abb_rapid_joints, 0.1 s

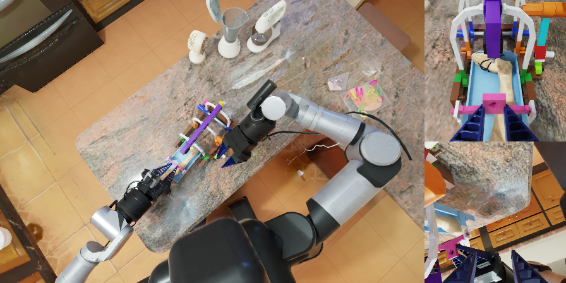R joints -69 -93 64 -110 -147 68 26, 263 -140 183, -24 68 -69, -95 -3 30, 36. L joints -23 70 -33 -137 -115 -27 -86, 329 28 127, 38 -82 -42, -91 -42 0, 21. Camera 223 -84 960, 15 -7 -99, -43 -90 0
T_ROB_R: MoveAbsJ [-69.3,-92.6,64.3,-110.0,-147.4,67.6,25.7], vmax, fine, tool0;
T_ROB_R: g_MoveTo 36.1;
T_ROB_L: MoveAbsJ [-22.5,70.4,-33.4,-136.9,-115.1,-27.4,-86.0], vmax, fine, tool0;
T_ROB_L: g_MoveTo 21.2;

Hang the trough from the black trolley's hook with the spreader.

T_ROB_R: g_MoveTo 35.8;
T_ROB_L: MoveAbsJ [-24.7,66.9,-34.1,-135.8,-117.3,-30.5,-87.7], vmax, fine, tool0;
T_ROB_L: g_MoveTo 0.0;
